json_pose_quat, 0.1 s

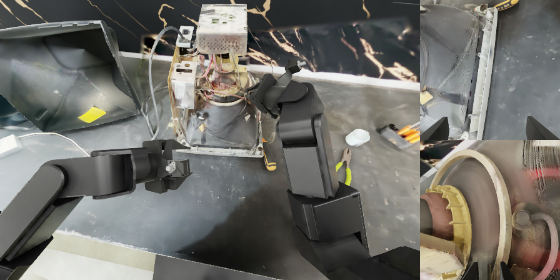R 575 -85 188, 71 45 -55, -10 -70 -70, 15. L 378 82 165, 39 -67 -63, -88 -7 -47, 55. Base. Camera 220 27 540, 50 0 -87, 0 -100 0
{"right": {"position": [0.575, -0.085, 0.188], "rotation": [0.336, -0.859, 0.189, -0.338], "gripper": 0.015}, "left": {"position": [0.378, 0.082, 0.165], "rotation": [0.085, 0.598, -0.675, 0.424], "gripper": 0.055}, "base": [0.000, 0.000, 0.000]}

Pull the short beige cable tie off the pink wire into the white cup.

{"right": {"gripper": 0.000}, "left": {"position": [0.378, 0.083, 0.165], "gripper": 0.056}}
